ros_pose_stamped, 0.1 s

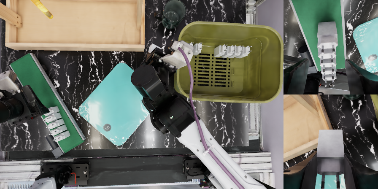R 442 -64 204, 85 -15 -51, -35 -88 -32, 36. L 267 341 156, 12 1 -99, 38 -93 4, 56. Camera 313 0 741, 1 -4 -100, -2 -100 4
right_pose: {position: {x: 0.4415, y: -0.0644, z: 0.2038}, orientation: {x: -0.836, y: 0.237, z: -0.493, w: 0.049}}
right_gripper: {position: 0.0359}
left_pose: {position: {x: 0.2665, y: 0.3406, z: 0.1562}, orientation: {x: 0.979, y: 0.193, z: 0.059, w: 0.007}}
left_gripper: {position: 0.0563}

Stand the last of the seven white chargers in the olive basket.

right_pose: {position: {x: 0.4418, y: -0.0904, z: 0.2414}, orientation: {x: -0.837, y: 0.287, z: -0.459, w: 0.085}}
right_gripper: {position: 0.0246}
